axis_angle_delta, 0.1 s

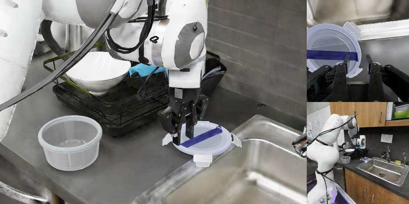R 640 216 54, 0 0 -100, -100 8 0, 38. Camera -73 -419 696, 60 62 -50, 72 -70 0

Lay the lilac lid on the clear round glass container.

position: -0.3 0.0 -1.7; rotation: 0.93 -0.17 0.33 0.1; gripper: 3.8
